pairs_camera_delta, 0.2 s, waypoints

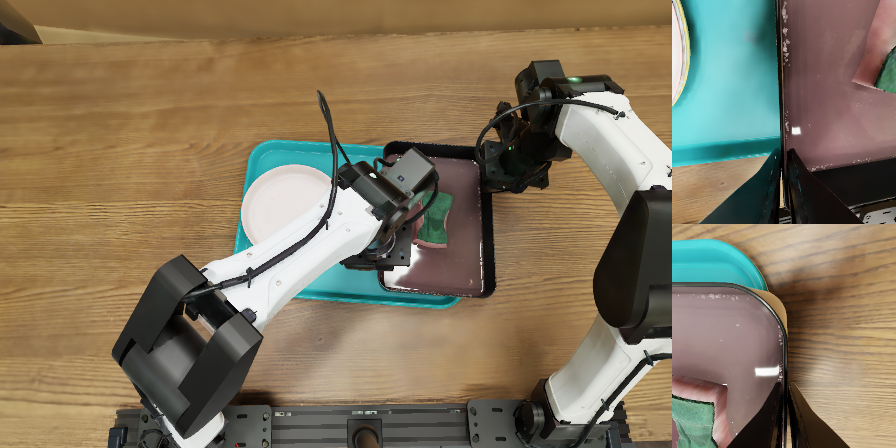R 259 -63 771, -17 35 92, 98 13 13, 3. L 68 58 717, 15 37 92, 99 2 -17, 3. Camera 788, -2 -33 -95

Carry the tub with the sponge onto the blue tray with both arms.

R: position x=-36 y=-14 z=+4 rotation rx=+1.0 ry=+1.2 rz=+0.6 grip=-3 | L: position x=-39 y=-11 z=+5 rotation rx=+1.5 ry=+1.2 rz=-0.5 grip=-3
